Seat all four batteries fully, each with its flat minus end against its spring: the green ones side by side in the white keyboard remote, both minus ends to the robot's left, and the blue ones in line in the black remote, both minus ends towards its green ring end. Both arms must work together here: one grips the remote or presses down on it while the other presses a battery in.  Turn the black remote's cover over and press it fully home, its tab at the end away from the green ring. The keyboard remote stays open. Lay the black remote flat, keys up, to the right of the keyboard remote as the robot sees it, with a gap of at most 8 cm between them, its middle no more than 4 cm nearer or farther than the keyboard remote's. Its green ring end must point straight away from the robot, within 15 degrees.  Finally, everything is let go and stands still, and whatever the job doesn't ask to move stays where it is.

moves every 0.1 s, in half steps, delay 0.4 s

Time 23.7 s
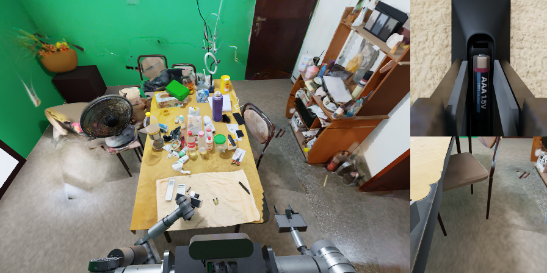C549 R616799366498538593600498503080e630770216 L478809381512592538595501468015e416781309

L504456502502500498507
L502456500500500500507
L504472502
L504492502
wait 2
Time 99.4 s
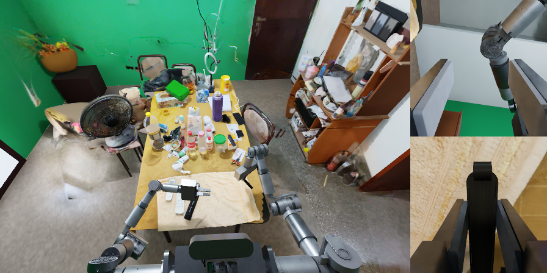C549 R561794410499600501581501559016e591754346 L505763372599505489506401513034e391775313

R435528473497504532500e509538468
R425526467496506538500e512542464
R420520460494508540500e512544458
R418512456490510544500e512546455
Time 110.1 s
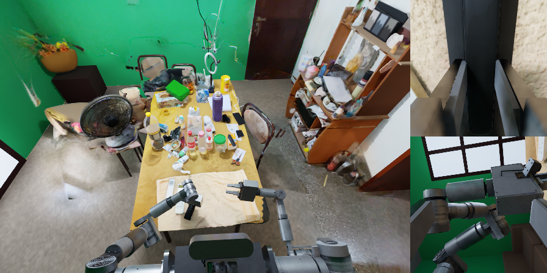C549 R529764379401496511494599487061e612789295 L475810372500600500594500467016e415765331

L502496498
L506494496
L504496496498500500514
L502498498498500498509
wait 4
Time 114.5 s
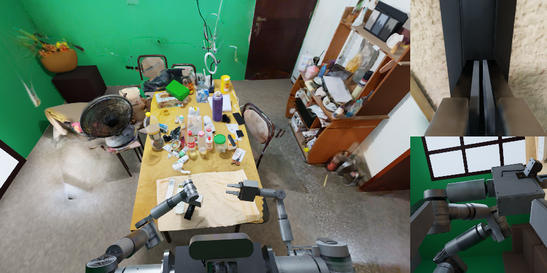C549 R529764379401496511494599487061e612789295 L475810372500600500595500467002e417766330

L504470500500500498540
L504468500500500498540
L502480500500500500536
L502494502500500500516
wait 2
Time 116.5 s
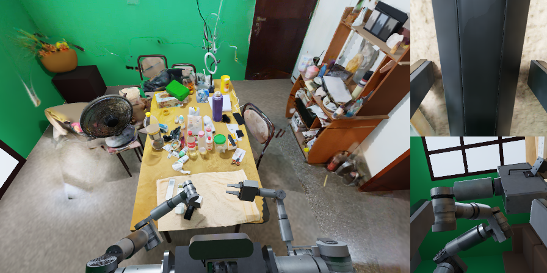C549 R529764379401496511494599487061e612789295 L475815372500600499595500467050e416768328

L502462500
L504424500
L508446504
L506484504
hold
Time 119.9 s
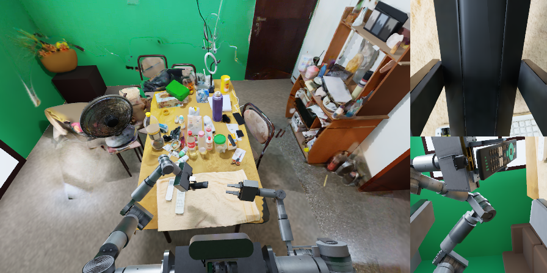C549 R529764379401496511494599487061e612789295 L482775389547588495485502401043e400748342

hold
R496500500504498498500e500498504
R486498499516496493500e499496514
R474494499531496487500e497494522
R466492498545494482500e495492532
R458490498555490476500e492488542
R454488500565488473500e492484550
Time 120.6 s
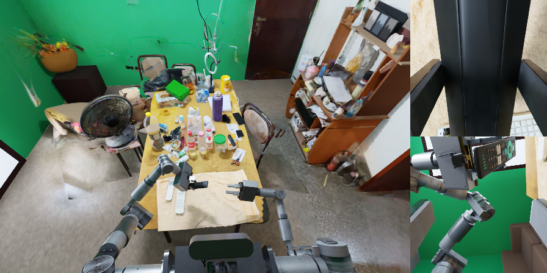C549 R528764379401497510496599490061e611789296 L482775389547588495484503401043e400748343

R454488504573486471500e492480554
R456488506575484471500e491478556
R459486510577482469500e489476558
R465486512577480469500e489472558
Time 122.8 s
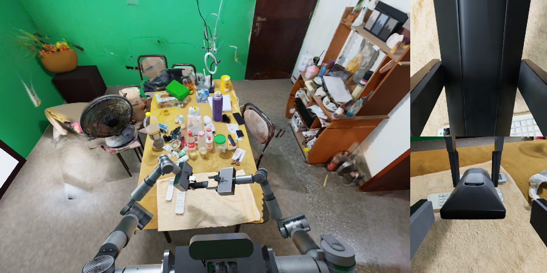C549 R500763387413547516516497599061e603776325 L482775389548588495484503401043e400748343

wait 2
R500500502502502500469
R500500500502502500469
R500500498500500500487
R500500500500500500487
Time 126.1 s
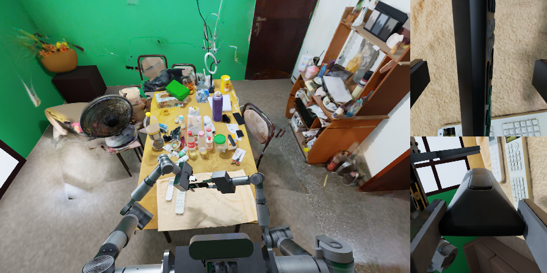C549 R497765386414548516542586470044e579777313 L482774389548588495484503401064e400748343

R502502500417546514490
R498498500417548516490
R494496498453526512490e486496493
R494494496492502504490e510504504
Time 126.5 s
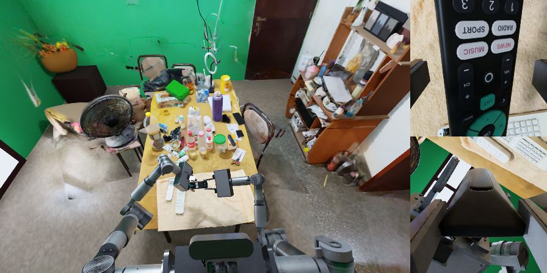C549 R497765386414548517509547412044e572775310 L482774389548588495484503401064e400748343

R502504500
hold
hold
hold
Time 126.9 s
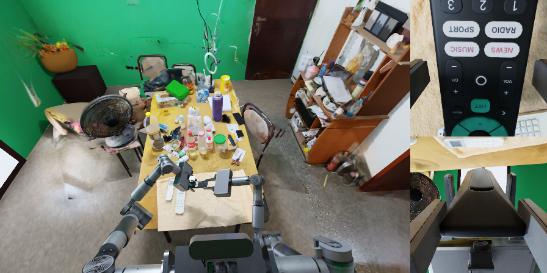C549 R497765386414548516483503401044e568774308 L482774389548588495484503401064e400748343

L500500500500500500466
L500500500500500500466
L500500500500500500485
L500500500500500500487
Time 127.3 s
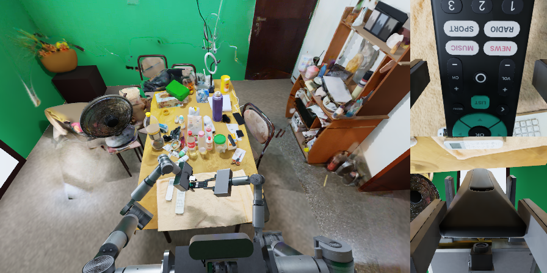C549 R497765386414548516483503401044e568774309 L482774389548588495484503401064e400748343

L500500500500500500487
L500500500500500500487
hold
hold
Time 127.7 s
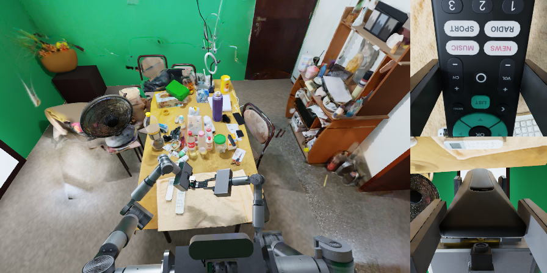C549 R497765386414548516483503401043e568774309 L482774389548588495484503401043e400748343

hold
hold
R500500500500500500517
R500500500500500500517
R500500500500500500506
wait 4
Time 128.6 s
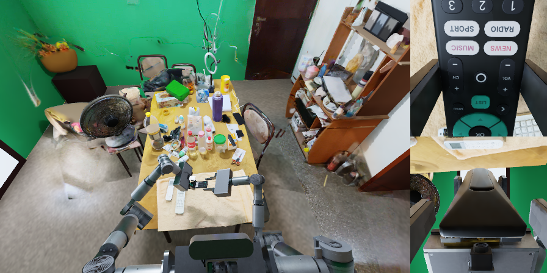C549 R497765386414548516483503401060e569774309 L482774389548588495484503401043e400748343

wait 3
R532480497e512502509
R591448488e533502528
R603444489e539502530
R554472498e521500515
R512494503
hold
hold
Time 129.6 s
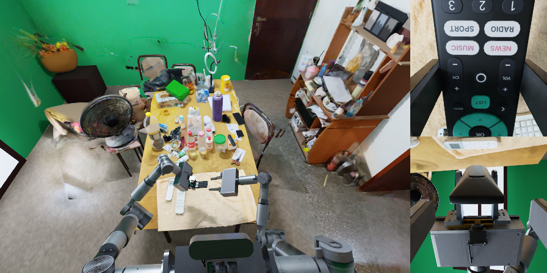C549 R510757384413548515484503401060e572774312 L482774389548588495484503401043e400748343

hold
L500502500500502500490e500500500
L498508502504508502490e504500500
L498516502508514504490e508502500
L498524500510518506490e512506499
L498530498512524509490e516506499
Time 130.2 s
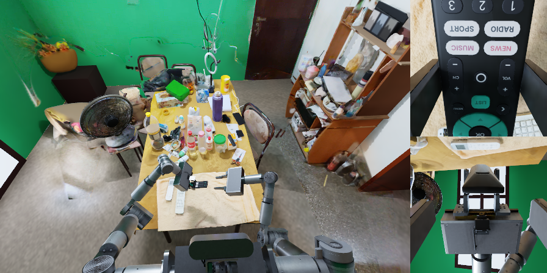C549 R512757384414548516483503401060e574774314 L482774389548588495484503401043e400748343

L498536498512530511490e518506499
L496540500513534513490e520508499
L496542498515538513490e522510497
L496544496513540513490e524512495
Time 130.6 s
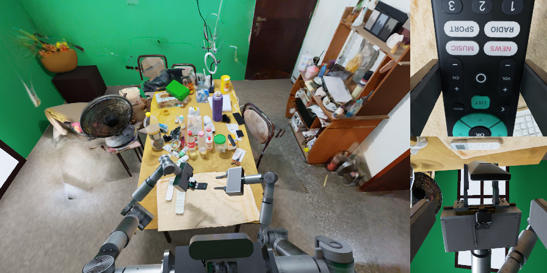C549 R512757384414548516483503401060e574774314 L481778390544590495472509404043e401749342

L496546496513544515490e526512495
L494546496513546515490e526510495
L494542494511546515490e524510495
L494540492511546517490e526510493
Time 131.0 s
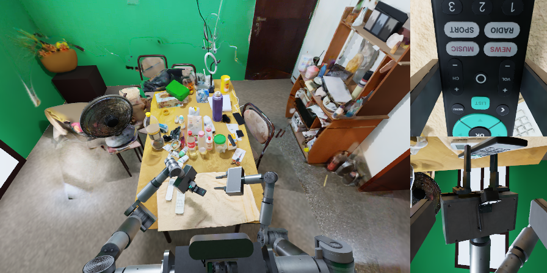C549 R512757384414548516483503401060e574774314 L479787390534594495446515417043e405750342

L494538494509546516490e526510493
L494536494507546514490e524510493
L494530494505544512490e522510493
L494526494503540512490e520508493
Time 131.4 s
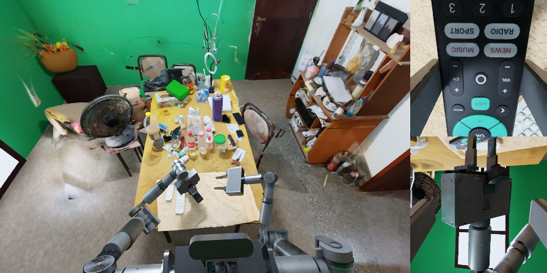C549 R512757384414548516483503401060e574774314 L477796389521598495419514443043e411753341

L494524494503534512490e518508495
L496520494504530510490e514506495
L498514496502526508490e512506495
L498510498500518506490e510504496
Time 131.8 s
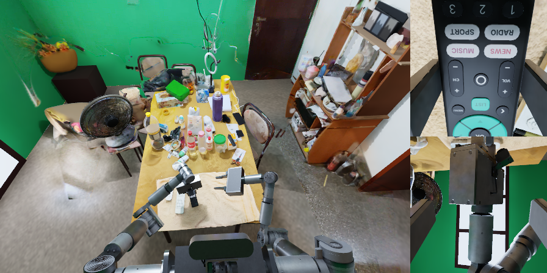C549 R512757384414548516483503401060e574774314 L475804388507600496402506479043e416755339

L500506498500510502490e504502498
Le500502498
hold
hold
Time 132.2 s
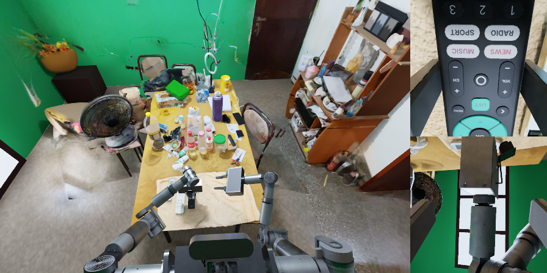C549 R512757384414548516483503401060e574774314 L474807388500600497400500497043e419756339

hold
hold
L500512500e500504498
L502534500498498500490e500510492
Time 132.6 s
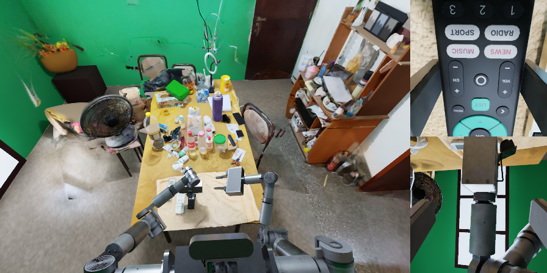C549 R512757384414548516483503401060e574774314 L474807387500600497400500499043e419756338

L502538498e502510492
L498520498e500506496
L500504500
hold
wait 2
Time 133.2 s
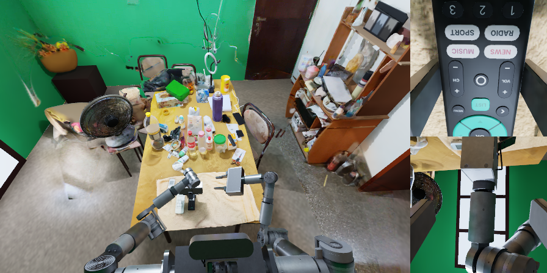C549 R512757384414548516483503401060e574774314 L474813387500600496400500498043e420757337

L500500500500500500515
L500500500500500500515
L500500500500500500505
hold
hold
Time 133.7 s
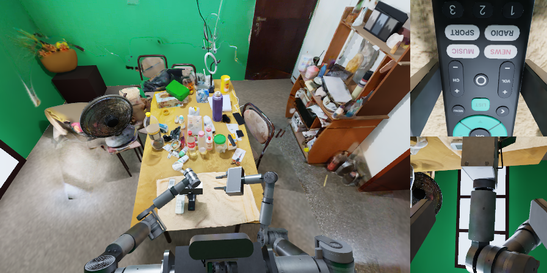C549 R512757384414548516483503401060e574774314 L474813387500600496400500499052e420758337

hold
L500468500
L502436500
L504426502
L502428502
L502430504e495462528
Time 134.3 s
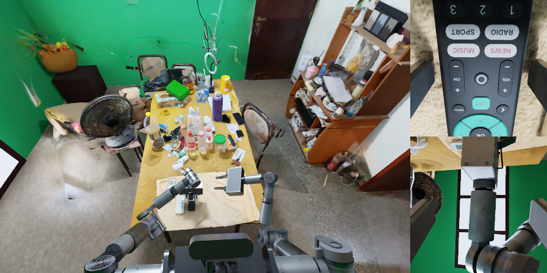C549 R512757384414548516483503401060e574774314 L474811387499600496400499499058e420756338

L502428504e493456530
L498456506
L500488504
hold
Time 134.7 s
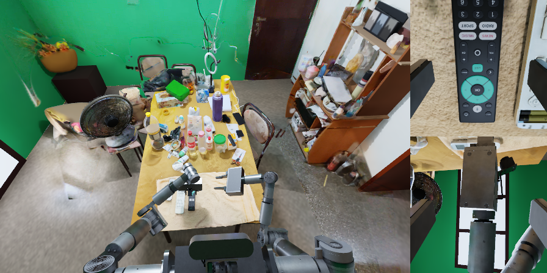C549 R512757384414548516483503401060e574774314 L475798387499600496400499499058e421752341

hold
hold
hold
hold
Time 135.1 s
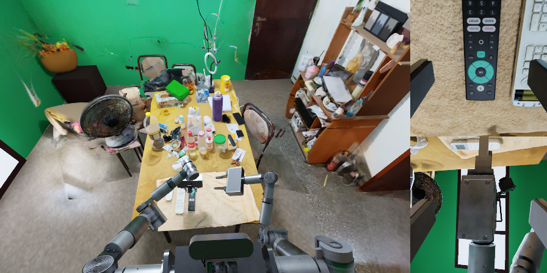C549 R512757384414548516483503401060e574774314 L475790388500600497400500499058e420747344

hold
hold
hold
hold
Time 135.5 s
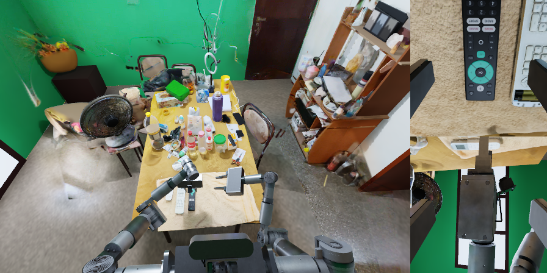C549 R512757384414548516483503401060e574774314 L475790388500600497400500499058e420747344

hold
hold
hold
hold
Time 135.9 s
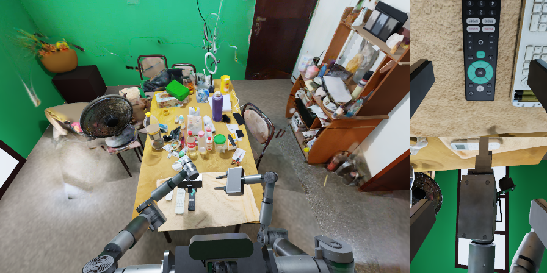C549 R512757384414548516483503401060e574774314 L475790388500600497400499499058e420747344

done
